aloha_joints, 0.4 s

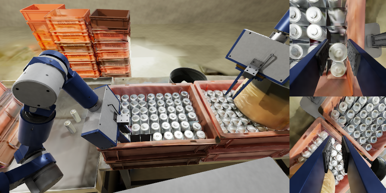R joints 21 34 7 -91 118 106 -81, 379 -356 411, -6 27 -96, 82 56 11, 16. L joints -131 -114 143 -111 -42 127 6, 357 5 294, -4 -35 -94, -99 13 0, 30. Torso joints 548. Base. Head -12 46. Camera 118 -11 721, 69 -14 -71, -20 -98 1
[-2.279, -1.998, 2.500, -1.931, -0.736, 2.216, 0.109, 0.35, 0.364, 0.597, 0.121, -1.595, 2.059, 1.843, -1.412, 0.18, 0.548, 0.000, 0.000, 0.000, -0.201, 0.798]

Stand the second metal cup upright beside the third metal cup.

[-2.334, -2.037, 2.455, -1.915, -0.774, 2.259, 0.082, 0.28, 0.364, 0.597, 0.121, -1.595, 2.059, 1.843, -1.412, 0.17, 0.548, 0.000, 0.000, 0.001, -0.200, 0.797]
